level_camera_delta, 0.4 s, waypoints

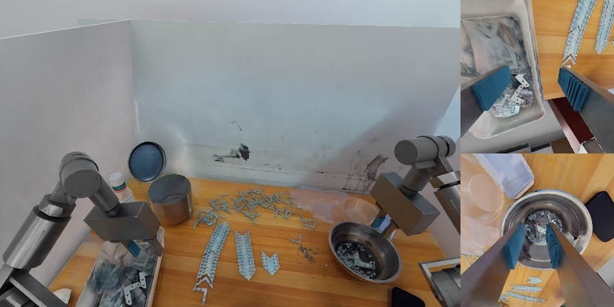R 453 565 393, 0 100 1, 15 1 -99, 28. L -219 561 321, 25 97 -3, 96 -25 -12, 63. Base. Camera 691, 0 59 81, 100 -1 0

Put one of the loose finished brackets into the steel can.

R500500500500500500501 L500500500500500500501 B513486479
